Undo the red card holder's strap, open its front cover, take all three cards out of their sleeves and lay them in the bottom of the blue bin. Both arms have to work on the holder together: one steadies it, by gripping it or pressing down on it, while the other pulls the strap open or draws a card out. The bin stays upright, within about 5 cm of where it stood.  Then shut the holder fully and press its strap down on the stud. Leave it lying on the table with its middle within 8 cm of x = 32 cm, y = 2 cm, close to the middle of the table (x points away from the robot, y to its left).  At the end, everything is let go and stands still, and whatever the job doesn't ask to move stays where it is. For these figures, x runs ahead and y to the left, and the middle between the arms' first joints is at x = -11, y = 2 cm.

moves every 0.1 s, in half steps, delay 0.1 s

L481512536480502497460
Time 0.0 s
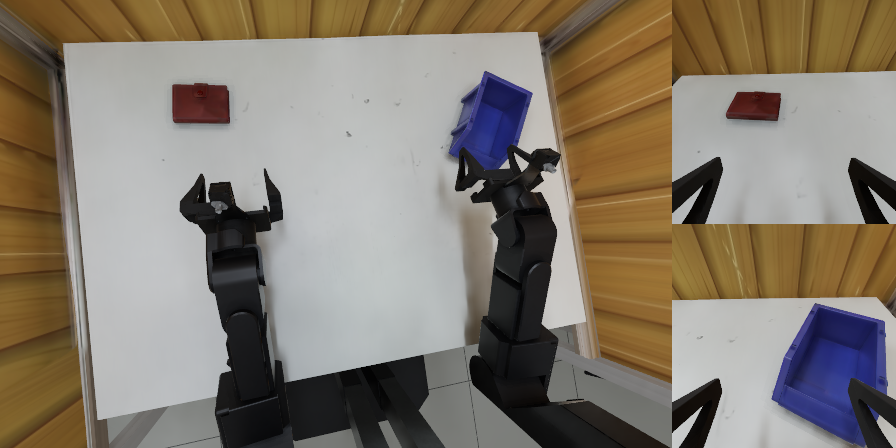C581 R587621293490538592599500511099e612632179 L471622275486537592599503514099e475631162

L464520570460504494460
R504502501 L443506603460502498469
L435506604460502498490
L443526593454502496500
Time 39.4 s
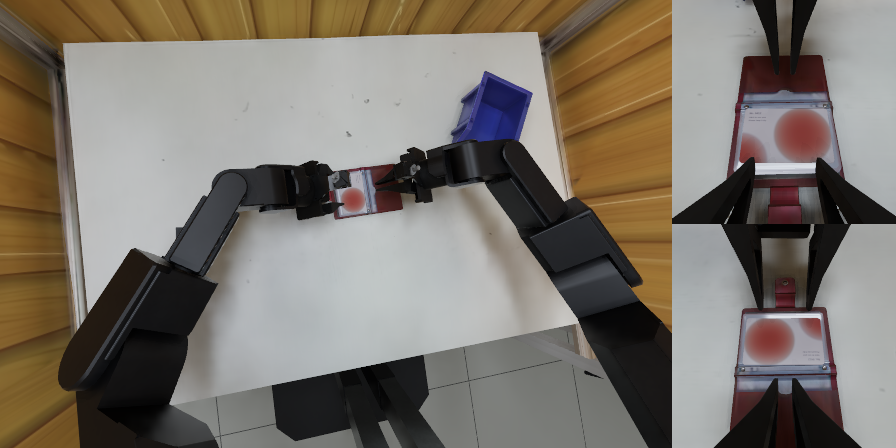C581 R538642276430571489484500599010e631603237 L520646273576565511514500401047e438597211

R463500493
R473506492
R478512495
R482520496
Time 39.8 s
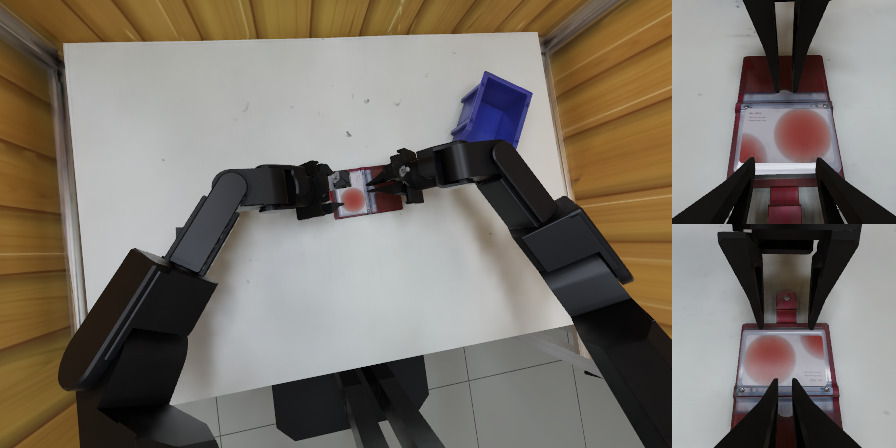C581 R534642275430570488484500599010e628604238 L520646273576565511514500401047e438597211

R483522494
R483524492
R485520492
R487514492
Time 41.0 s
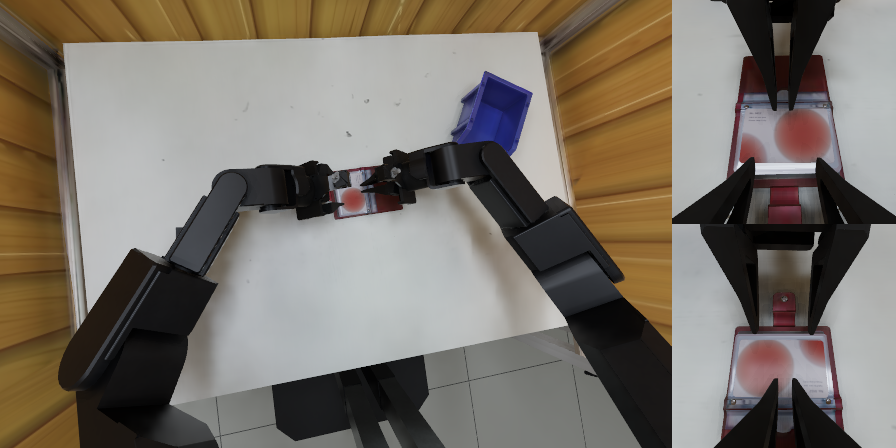C581 R531645275430570489483500599010e625605238 L520646273576565511514500401047e438597211

hold
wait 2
R498508498 L500510498500498500500
R495516493 L501520494500496500500
R495520491500498498500 L501526490
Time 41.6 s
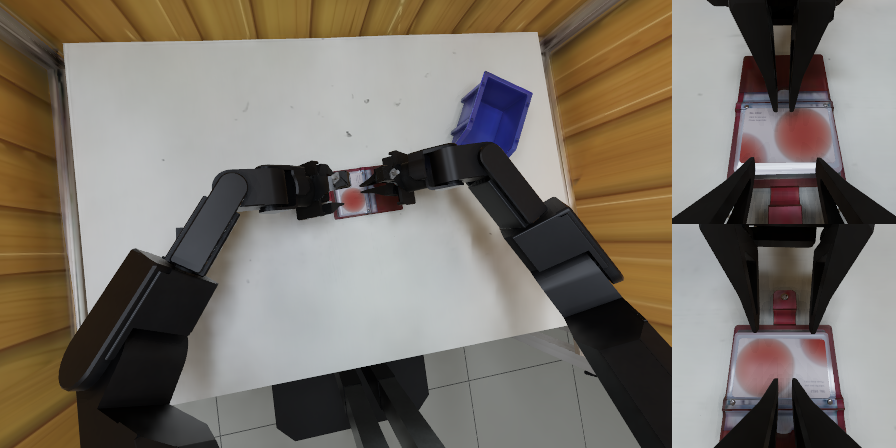C581 R531647275430570489483499599010e625606237 L520647272575564512515501401047e438597211

R497520492 L501526490
R501516496 L501516494
R501518494 L501514494
R509518495 L501514494
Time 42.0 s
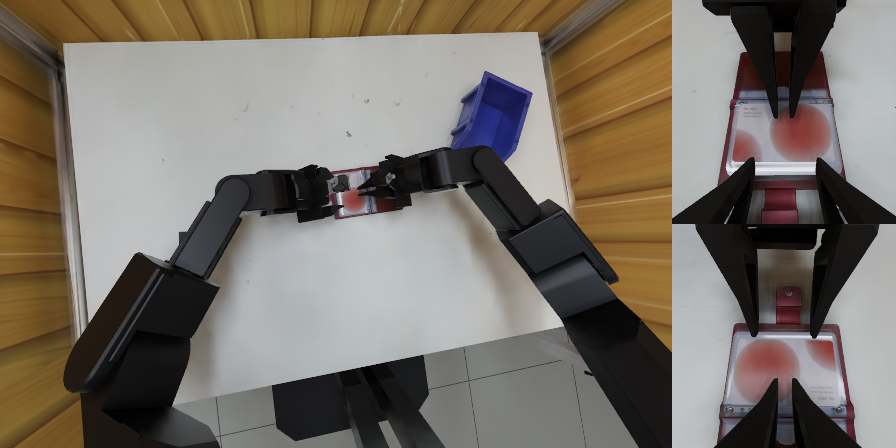C581 R530649274429570489482498598010e624607237 L521648272576563513515501401047e439598210

R515522496 L501514494
R520522499 L501514494
R526522502 L501514494
R528522502497502495500 L501514494
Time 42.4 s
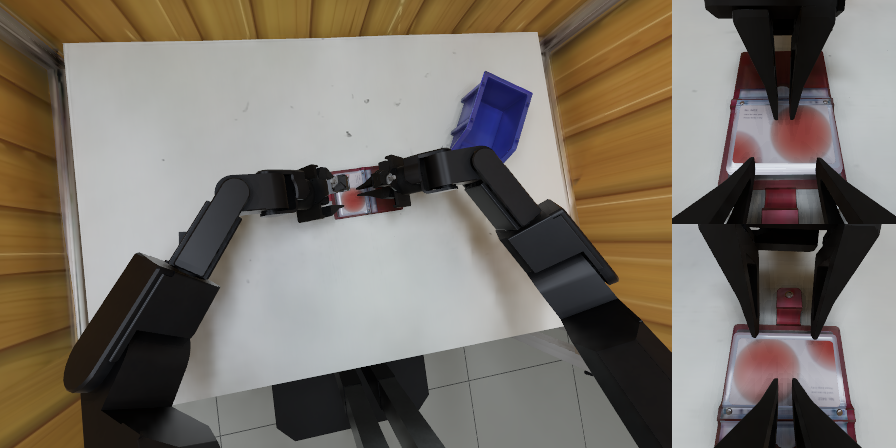C581 R530649274428569488482498598010e624607237 L520648272576563513515501401047e439598210

R530518504497502495500 L501514494
R534518505497502494500 L501514494
R535518507499504494500 L501514494
R535518509499504494500 L501514494
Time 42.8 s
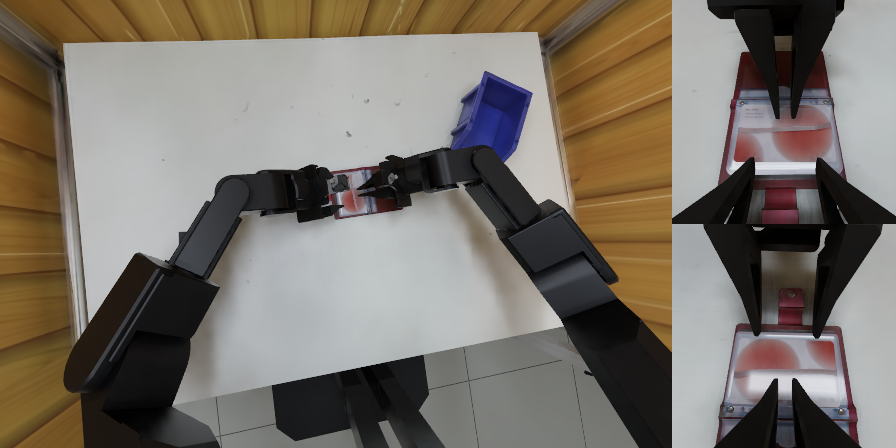C581 R530649274428568487481498598010e624607237 L520648272576563513515501401047e439598210

R535518507499504492500 L501514494
R533518509499504492500 L501514494
R533518507499504492500 L501514494
R533518507499504494500 L501514494
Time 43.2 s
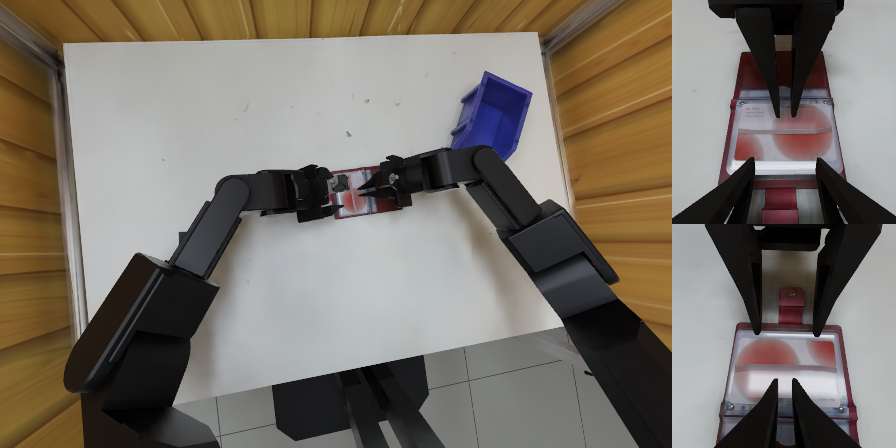C581 R531649274428568487481498598010e624607237 L520648272576563513515501401047e439598210

R531518506499504494500 L501514494
R533518509499504492500 L501514494
R529518506499504492500 L501514494
R527516506499504494500 L501514494
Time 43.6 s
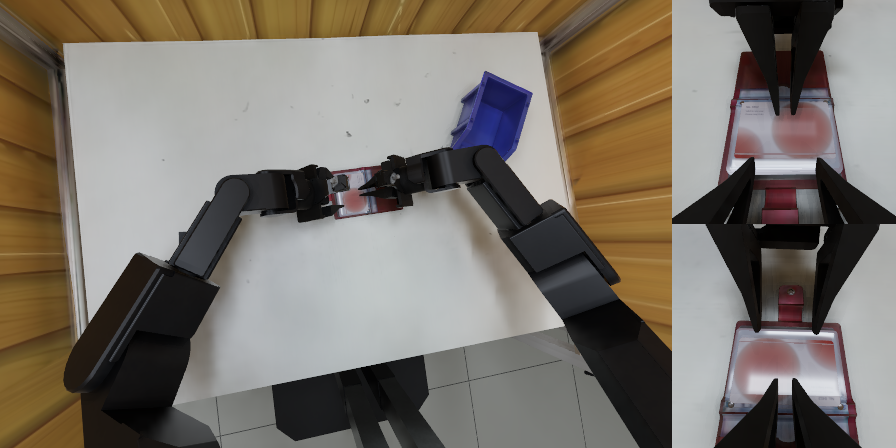C581 R531649274428568487481498598010e625606237 L520648272576563513516501401047e439598210

R527516506499502494500 L501514494
R527516506499502494500 L501514494
R525516506499504494500 L501514494
R525518506499504494500 L501514494
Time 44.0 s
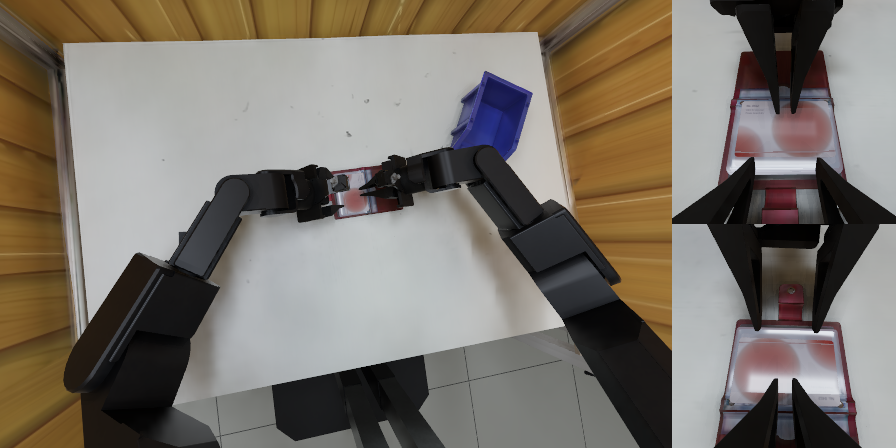C581 R532649274428568487481498598010e625606237 L520648272576563513516501401047e439598210

R525516506499504494500 L501514494
R531516506499504494500 L501514494
R535514507499502494500 L501514494
R537512507499504494500 L501514494
R533514507499504494500 L501514494
R527512506499504494500 L499514494
R523512505499502494500 L501514494
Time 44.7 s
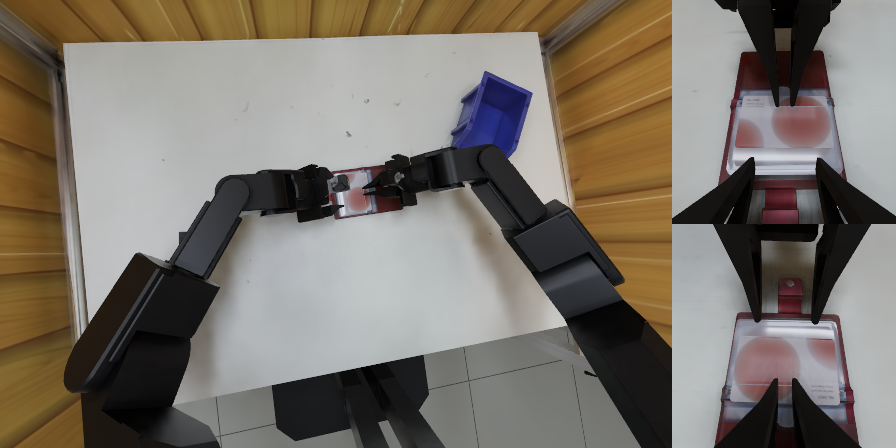C581 R534649274428568487481498598010e626606237 L521648272576563513516501401047e439598210

R520510503 L499514494
R520510505 L499514494
R520510505 L499512496
R518510504 L499512496
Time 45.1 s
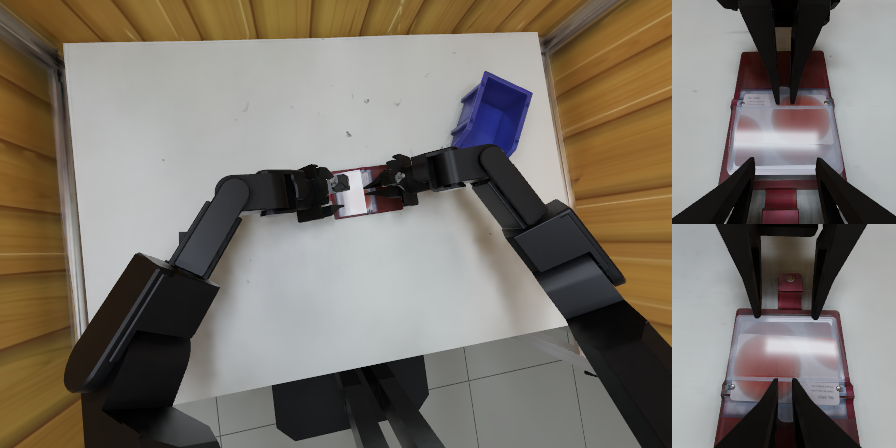C581 R535650275429569488482499598010e626606236 L521648272576563513516501401047e439598210

R512508502 L499512496
R508506501 L499512496
R508506501 L499512496
R508506501 L499512496
R512506504 L499512496
R515506506 L499512496
R515506506 L499512496
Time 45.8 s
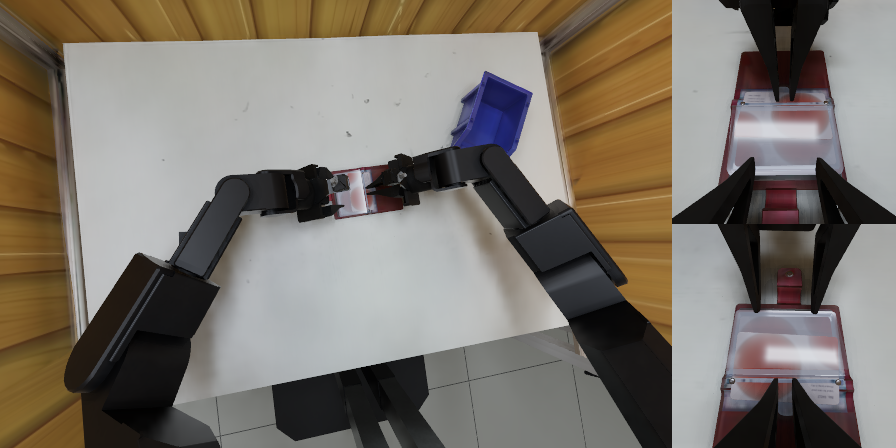C581 R536650275429569487482499598010e627605236 L521648272576563513516501401047e439598210

R513506506 L499512496
R511506506 L499512496
R511504506 L499512494
R511506506 L499512496
R511504506 L499512494
R511506506 L499512496
R511504506 L499512494
R515506510 L499512496
R518504513 L499512496
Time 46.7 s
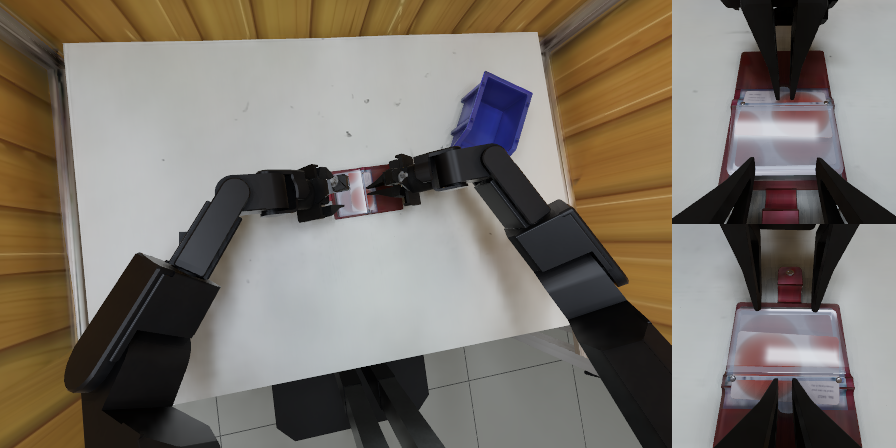C581 R536650275429569487482499598010e627605236 L521648272576563513516501401047e439599210

R518506513 L499512496
R514504512 L499512496
R511504512 L499512496
R511502512 L499512494
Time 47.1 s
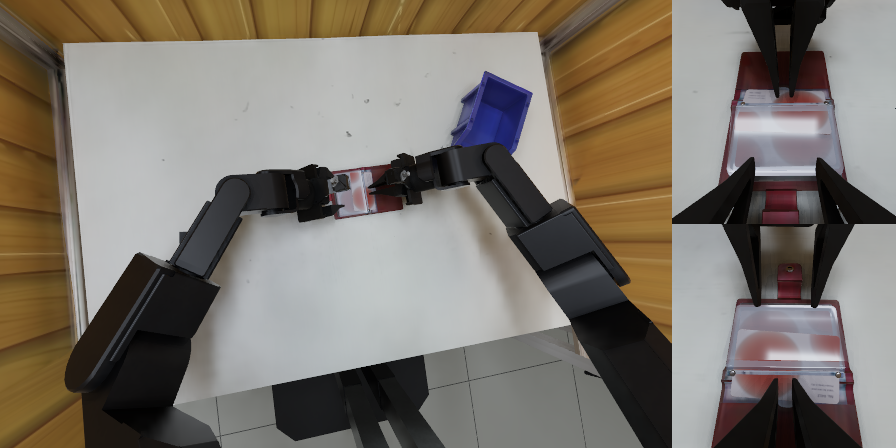C581 R537650275429569487481500598010e628605237 L521648272576563513516501401047e439599210

R511504510 L499512494
R511502510 L499512494
R511502510 L499512494
R511502510 L497512494
R503490506503502494500 L499512494
R497478504503502490500 L499512496
R492468499504500486500 L499512494
R484460496506498485500 L497512495
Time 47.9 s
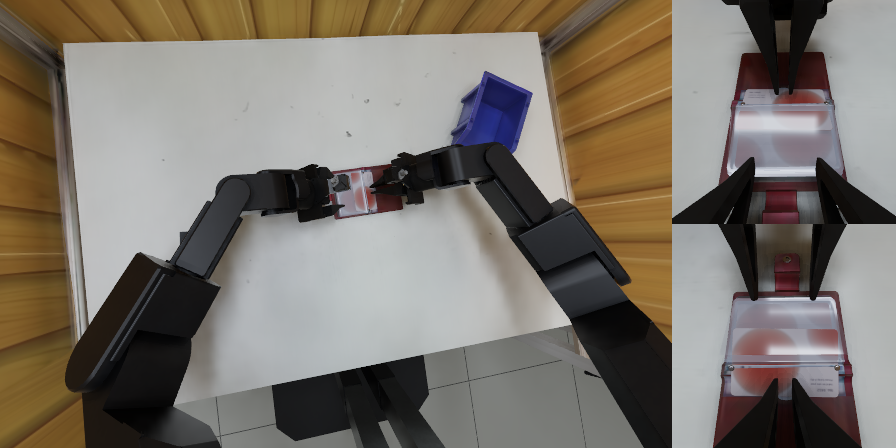C581 R538651275434574488484502599011e628605237 L521648272577563513516501401047e439599210

R482462496508496483500 L497512494
R484460502511494481500 L497512494
R483464506509494491500 L497512494
R477466505508496503500 L497512494
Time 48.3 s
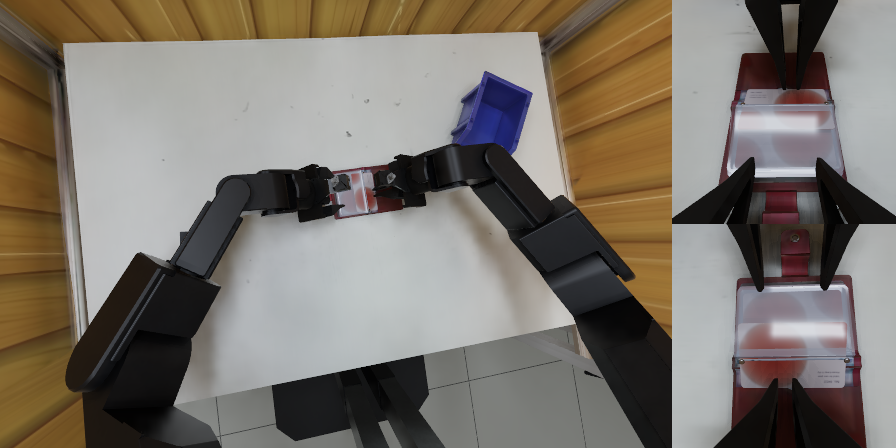C581 R539649274448585489483502599011e627603239 L521648272577563513516501401047e439599210

R479474503503498506500 L497512494
R482476501503496506500 L497512495
R482478501503496506500 L497512494
R484478502503496505500 L497512494
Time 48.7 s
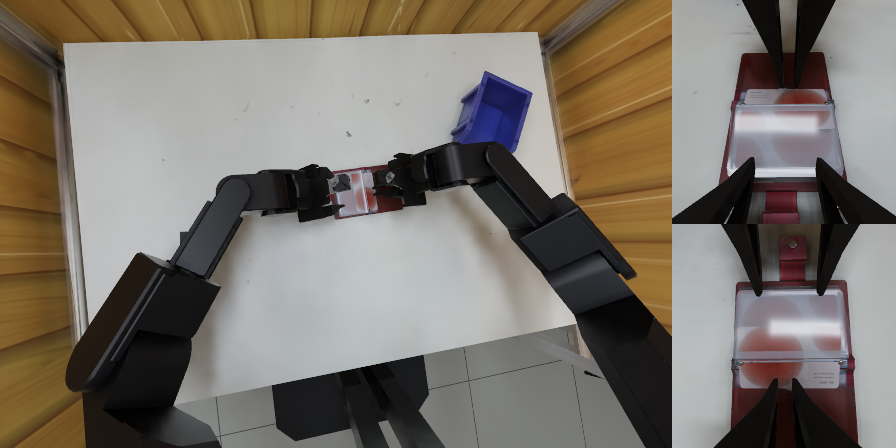C581 R539648274448585490484502599011e627602240 L521648272577563513516501401047e439599210

R484480502503498505500 L497512494
R488484502 L497512495
R494494499 L497512494
R498496502 L497512494
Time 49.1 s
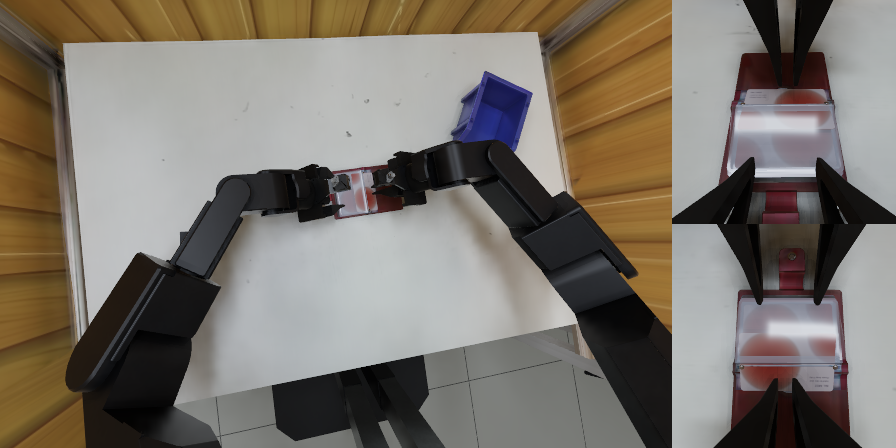C581 R538646275447584490483500598011e627602240 L521648272577563513516501401047e439599210

L497512494
L497512495
R498498500500500500540 L497512494
R498498500500500500540 L497512495
R498498500500500500540 L497512495
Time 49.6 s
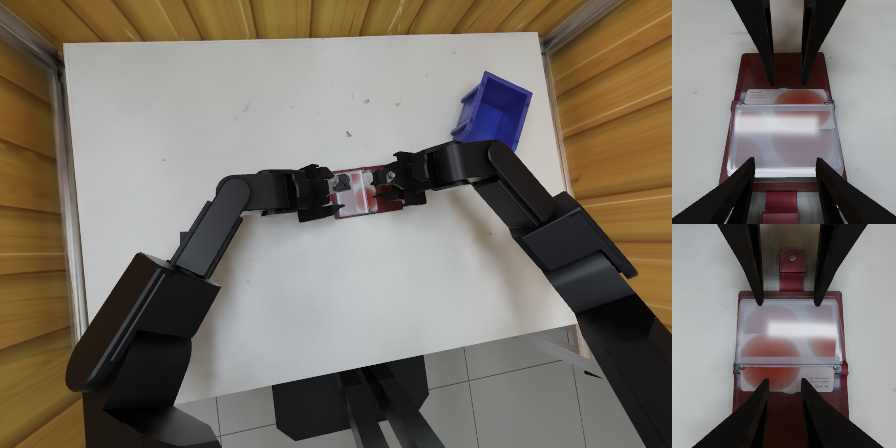C581 R538646275447584490483500598044e627602240 L521648272577563513516501401047e439599210

R498500500500500500540 L497512494
R498500500500500500540 L497512494
R498500500500500500528 L497512494
R498500500500500500512 L497512494
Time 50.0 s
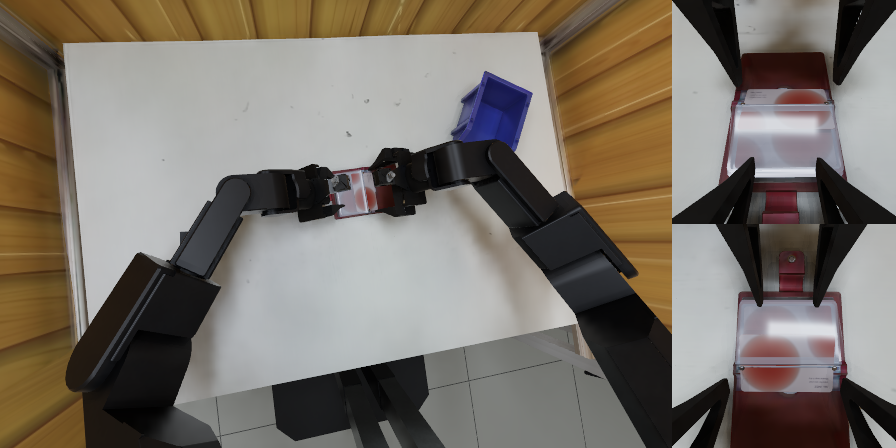C581 R538646275447584490483500598096e627602240 L521648272577563513516501401047e439599210

L497512494
L497512494
L497512494
L497512494
L497512494
L497512494
R500506502 L497512494
R497512504 L497512494
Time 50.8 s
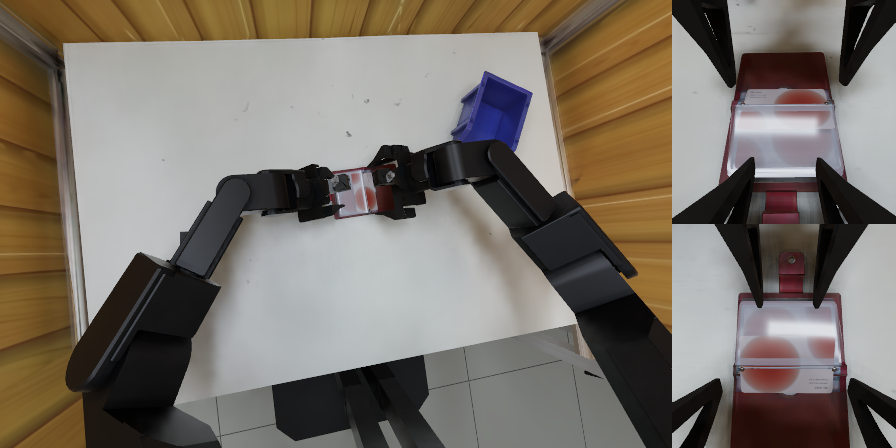C581 R537646275446584490483500598099e627602240 L521648272577563513516501401047e439599210

R497514504 L497512494
R501518504 L497512494
R503522505 L497512494
R504520503 L497512494
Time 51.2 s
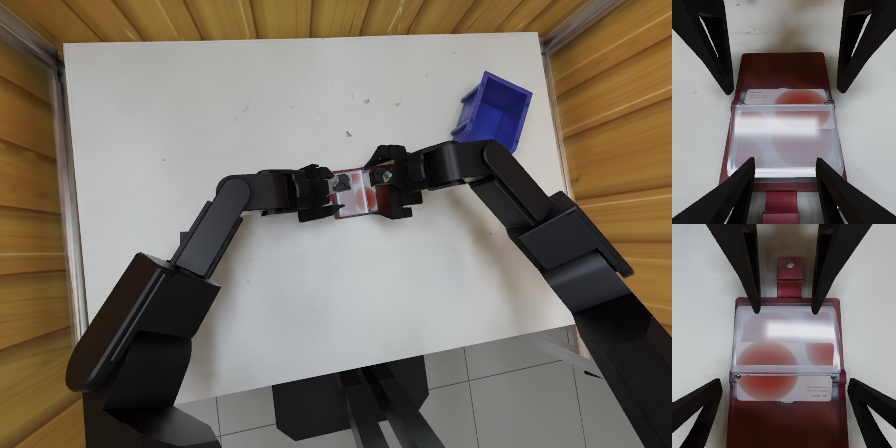C581 R536647275446583491483499598099e626602240 L521648272577563513516501401047e439599210

R504514501 L497512494
R506512499 L497512494
R506512499 L497512494
R506512499 L497512494
R506512499 L497512494
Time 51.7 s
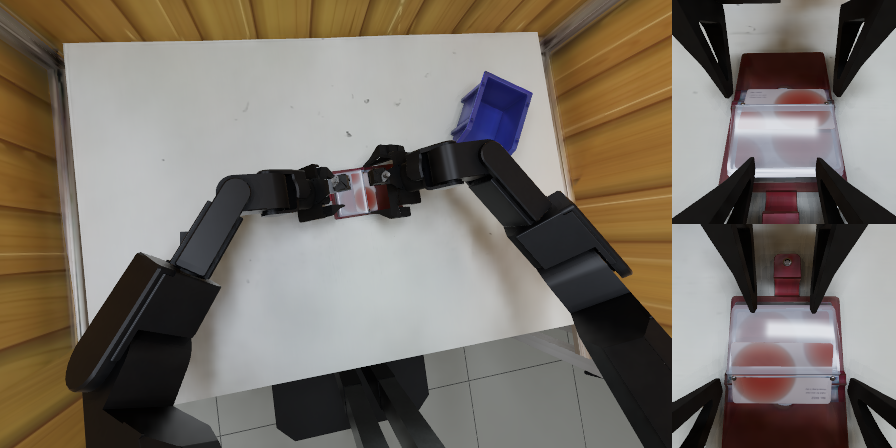C581 R536648276446584491483499598099e625602240 L521648272577563513516501401047e439599210

R504508499 L497512494
R502506498 L497512494
L497512494
L497512495
L497512494
R502506500500498500500 L497512494
R502510498500496502500 L497512494
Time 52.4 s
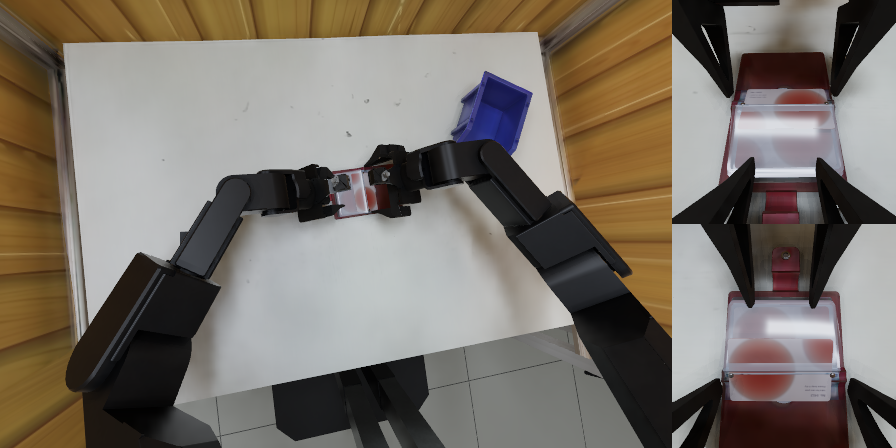C581 R536649276446584491482499598099e625602240 L521648272577563513516501401047e439599210

R504514499500496500500 L497512494
R505514497500496500500 L497512494
R501508496 L497512495
R501504496 L497512494
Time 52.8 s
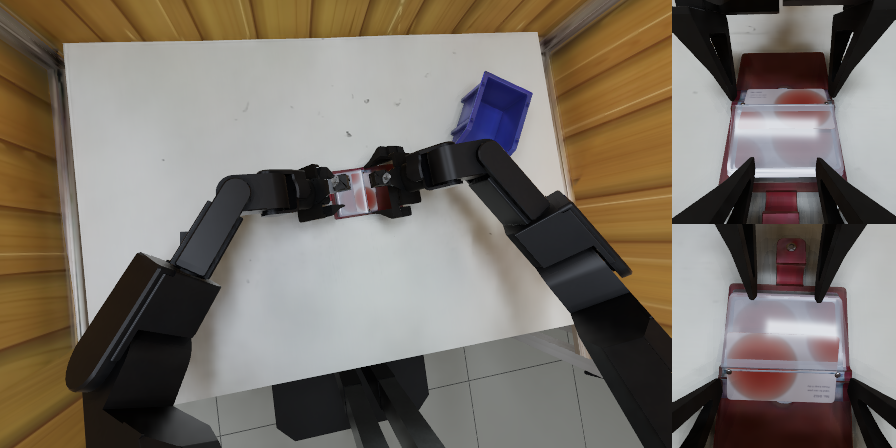C581 R537651276446583490480499598099e625603240 L521648272577563513516501401047e439599210

L497512495
L497512494
L497512494
R498502498 L497512494
L497512494
L497512494
L497512494
L497512494
L497512494
R500500498498500500495 L497512494
R500500498498500500495 L495512493
R500500500500500500491 L497512494
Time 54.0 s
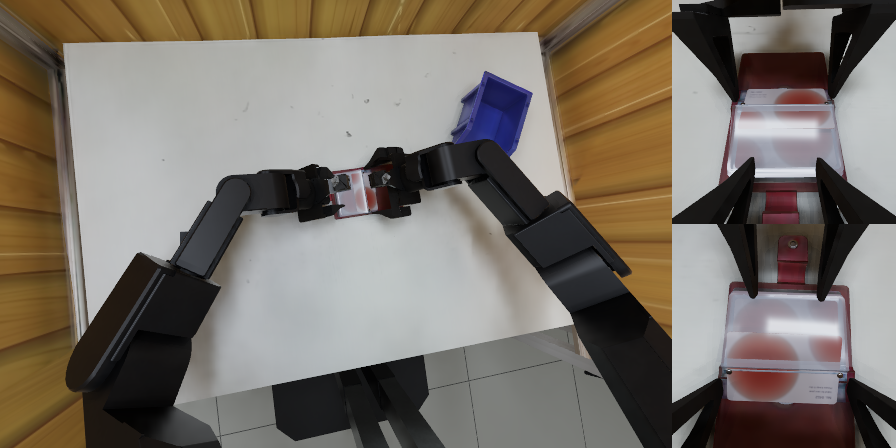C581 R537651275446584489480499598096e625603241 L521648272577563513516501401047e439599210

R498498500500500500491 L497512494
R498498500500500500491 L497512494
R498498500500500500491 L497512494
R498498500500500500491 L497512494
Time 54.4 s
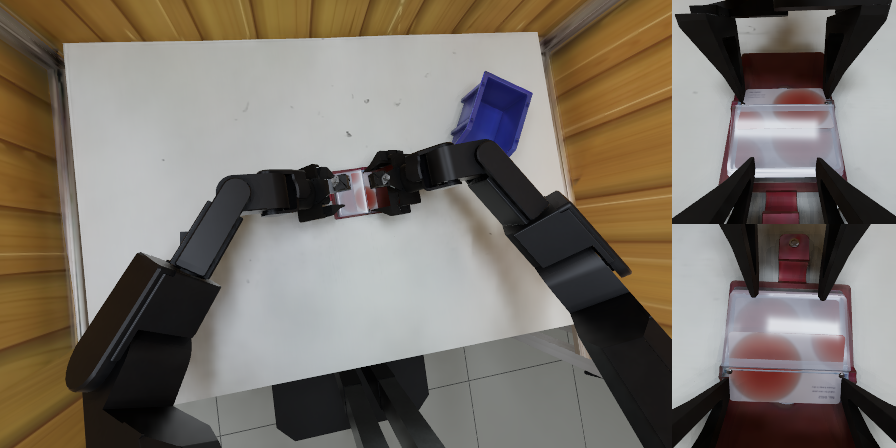C581 R537651275447584489479499598085e625603241 L521648272577563513516501401047e439599210

R498498500500500500495 L497512494
R498498500500500500495 L497512494
R498498500500500500495 L497512494
R500498500500500500505 L497512494
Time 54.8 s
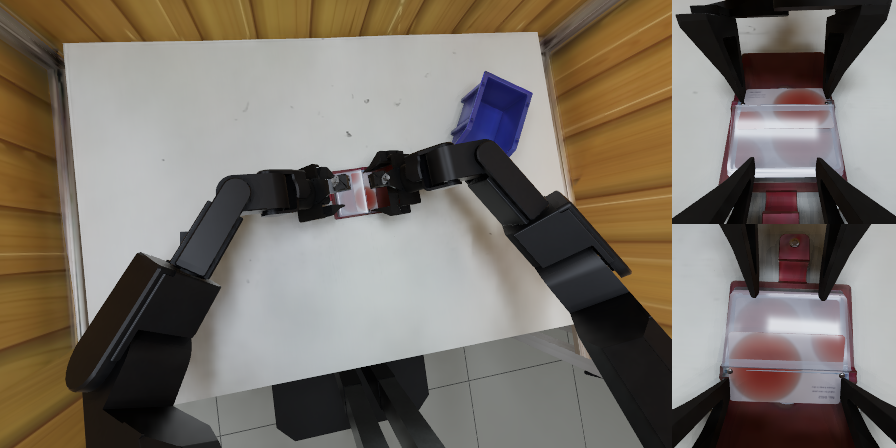C581 R537651275447584489479500598084e625603241 L521648272577563513516501401047e439599210

L497512494
L497512494
L497512494
L497512494
L497512494
L497512494
L492498497499500496500
L492486497499498494500
L490488499499498496500
R500494502499500506500 L484490496501500492500
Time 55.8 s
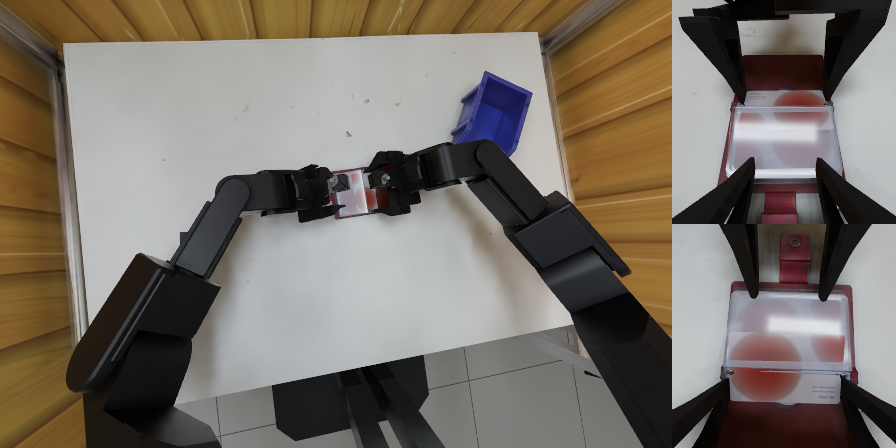C581 R537651275447584489479500598084e625603241 L521648272578562513516500401047e439599210

R500488502499500510500 L474494498503500490500
R505486505499500508500 L466504499503498494500
R509488507501502506500 L470506500
R509486507501504508500 L480504501
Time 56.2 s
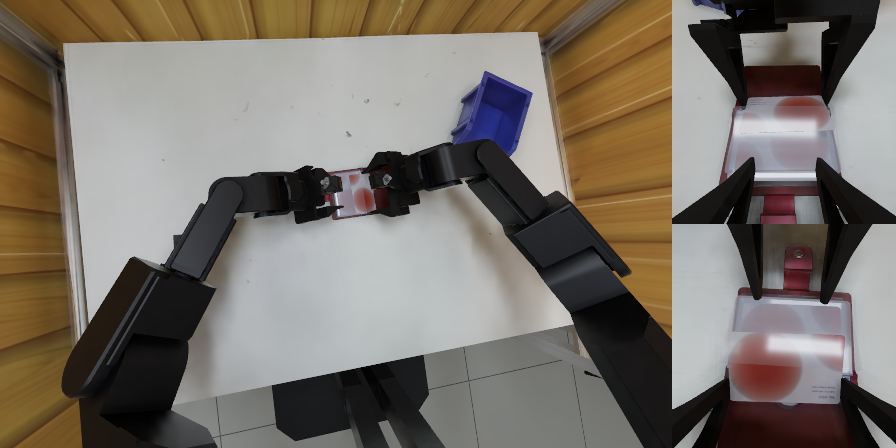C581 R535650274443581487478500598084e625603241 L520647271582556513516500401047e438599208

R509484507499502508500 L486498502
R513484506499502508500 L488498502
R515488508499504506500 L490498503
R519494509 L490498503
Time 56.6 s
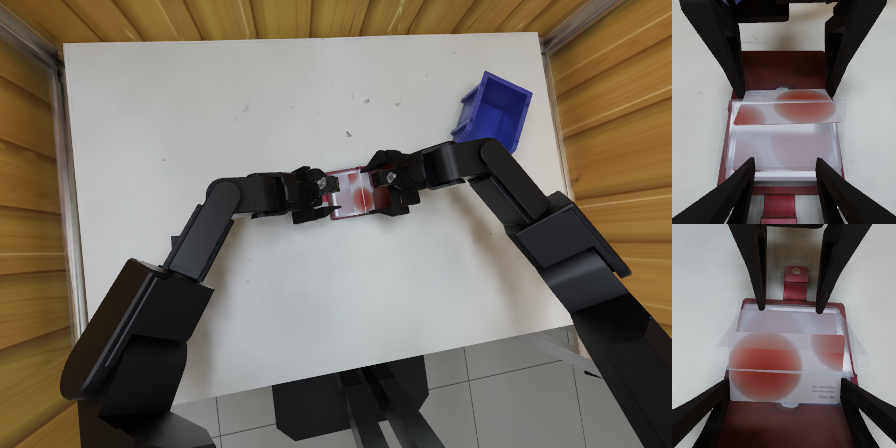C581 R534647274438577486478500598084e625603240 L519647271582556513516500401047e437599208

R515498506 L490498501
R514500504 L494498501
R516500504 L498496502
R514500504 L502496502
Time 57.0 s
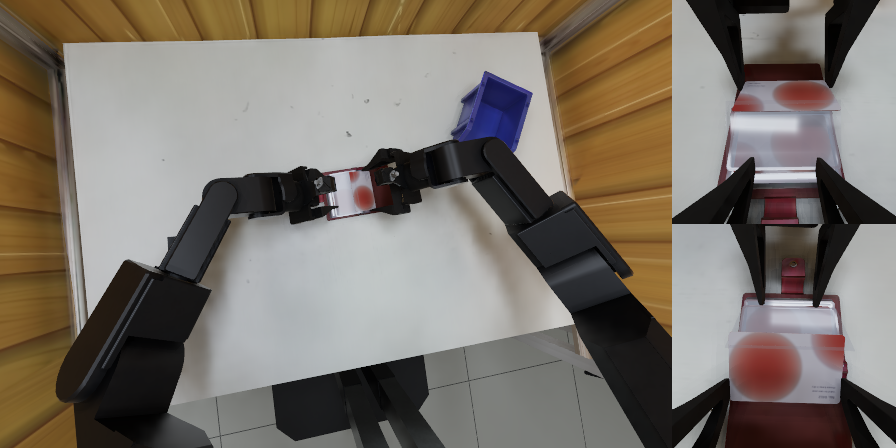C581 R535646275437577487479500598084e626603240 L517648271581557514517500401047e437598208

R514502504 L502496502
R508502501 L502496502
R504502501 L502496502
hold
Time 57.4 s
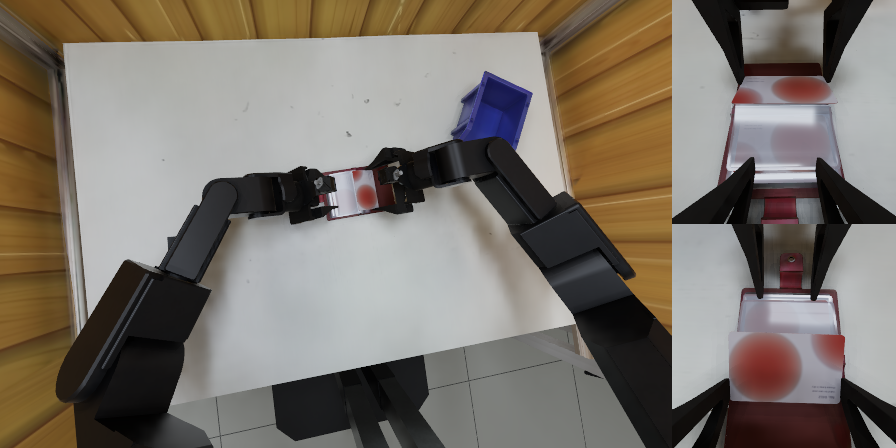C581 R536646275437577487479500598084e627602240 L517648271581557514517500401047e437598208

hold
hold
hold
hold
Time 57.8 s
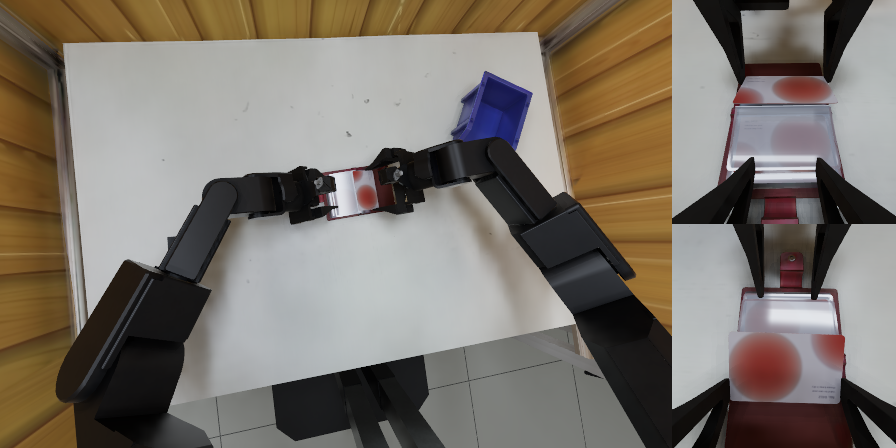C581 R536646275437577487480500598084e628602239 L517648271581557514517500401047e437598208

hold
R518476504
R535452507
R531460512
R533460521507506491500
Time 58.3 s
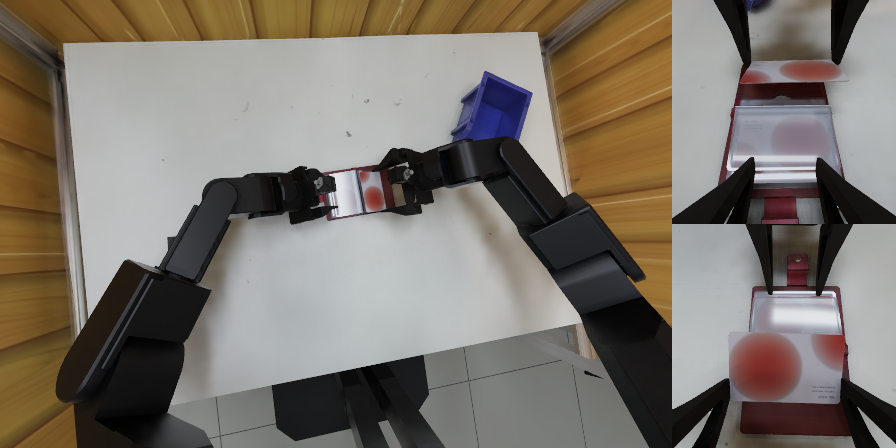C581 R541643274437577486480502598084e631601239 L517648271581557514517500401047e437598208

R535448523506512485500
R537446521508510487500
R545452522508514483500
R546456520505518477500
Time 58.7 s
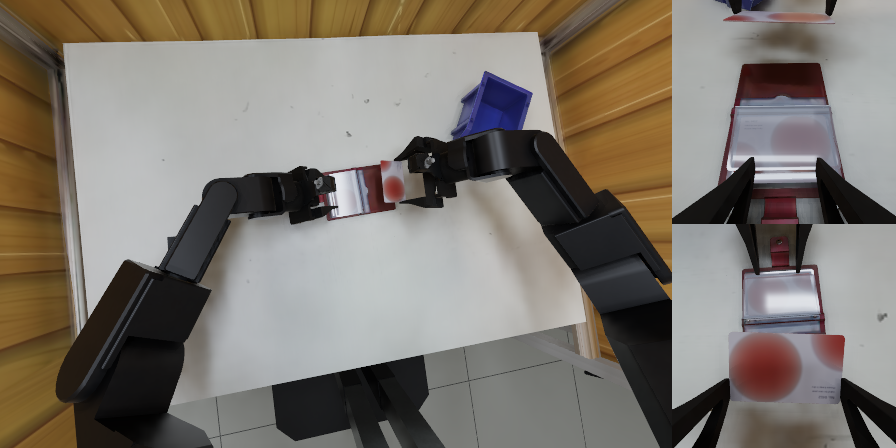C581 R551635279446584494492502600084e638595239 L517648271581557514517500401047e437598208

R531464512506510485500
R530460518508510485500 L498496500498500512500
R542460520505518477500 L494492499494498525500
R532462519506512483500e526448518 L500486498498502518500
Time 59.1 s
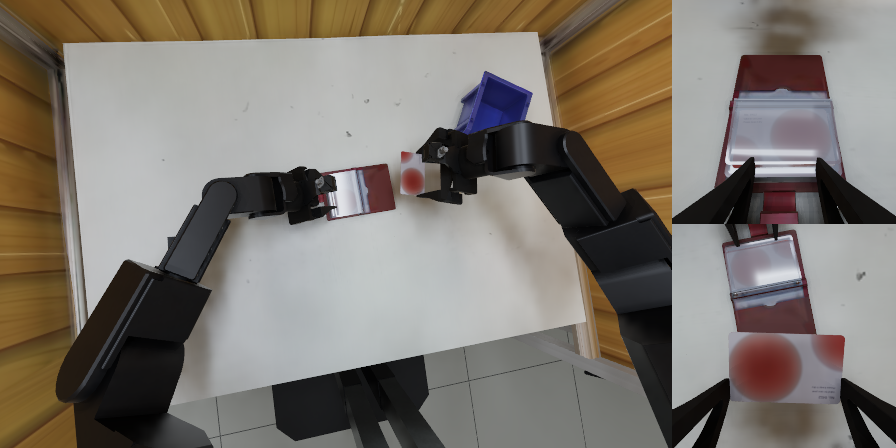C581 R558631281458591500502501600084e643591239 L516648271577562513518498402047e437598208

R535462525508510485500e527438522 L500482500501504518500
R551470525505514477500 L494492499498502528500
R547470525504514482500 L501488496499504522500
R544476530504512486500e522442513 L502484498499504520500
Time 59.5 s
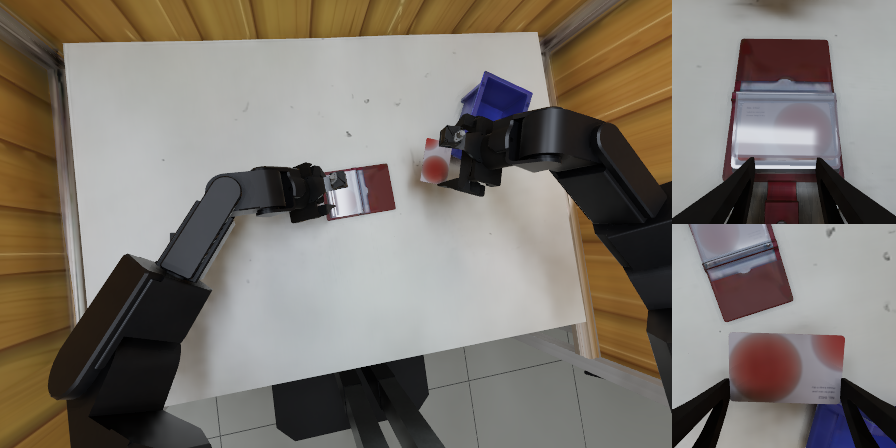C581 R569624286472596508514496599084e649580242 L515646272565575512518499402047e436596210

R549482537504512486500e522434517 L498488498497502524500
R562482545504510482500 L503488496497504522500
R562492547502512486500 L504488499497504522500
R560504547499510490500 L504492499497502524500
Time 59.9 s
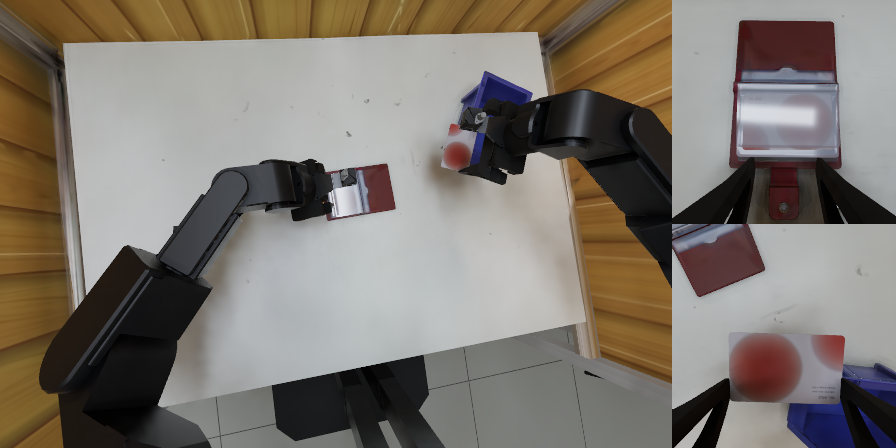C581 R579622293481597512520492598084e652572243 L513646272551586509520499402047e437593213

R558502546501510490500e511452512 L512490498499504520500
R564500551503512490500e511446512 L519490495499506520500
R567496554502510488500 L515492496497506524500
R560500549501510490500 L517492496497506520500
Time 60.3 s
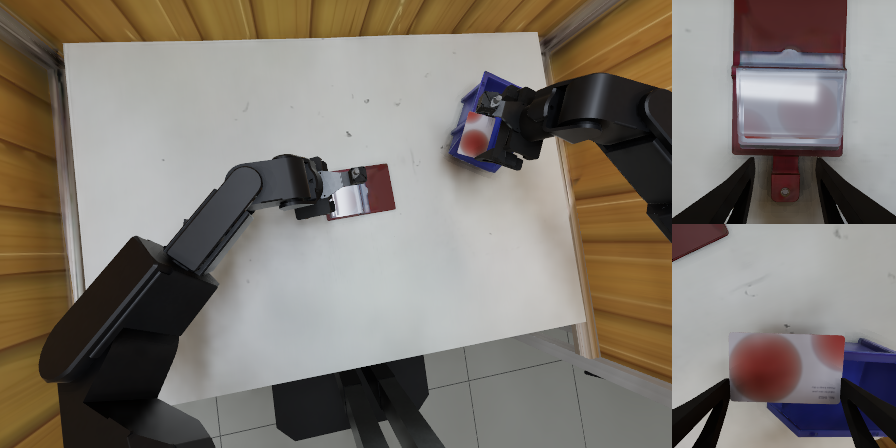C581 R589623300487598513524490597084e654566244 L512645271535593506520499402047e438591217

R560504549501510490500 L514492500497504522500
R564500551502510488500 L511494495495504523500
R564498551503510490500e496466514 L514494498497504520500
R558510550503510490500e492472515 L514496500496504526500
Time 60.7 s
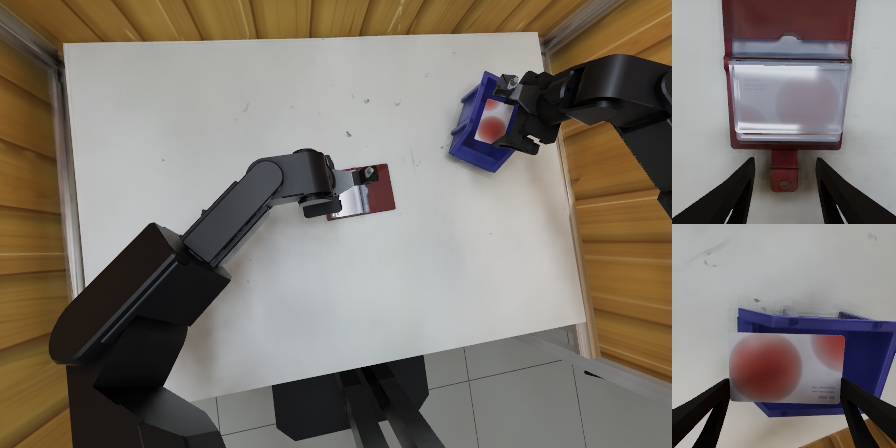C581 R599624308491599514528489595084e654563245 L512645272520598503520499402047e442589223

R562524547502508486500 L510500497496504532500e529458554
R540544534501508494500 L516512498497506520500e525454552
R515554522 L504524503500508514500
R490560511 L498524498497502508500
